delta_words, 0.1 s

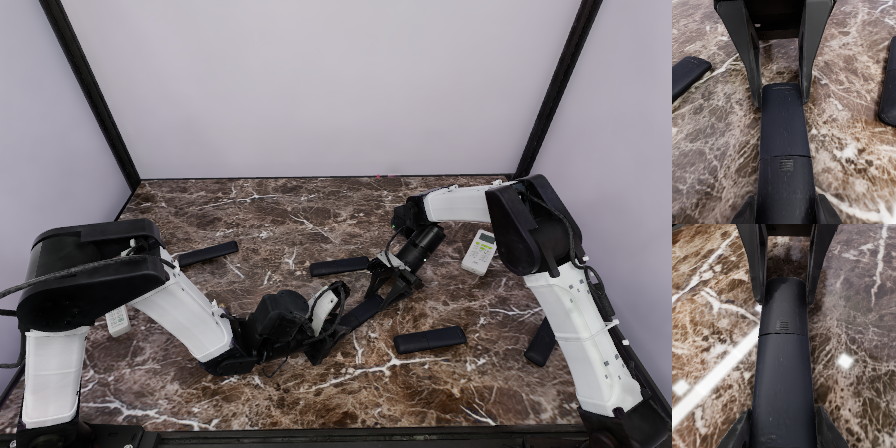R 82 649 468, -63 58 -51, -63 0 78, 37. L 4 645 406, 70 50 52, 59 1 -81, 36. Camera 663, 0 68 74, 100 1 0

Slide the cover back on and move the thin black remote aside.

R left 9 near 10 tipnear 1 ccw 1 close 37 L right 9 up 5 away 27 tipaway 1 ccw 2 tipright 2 close 11
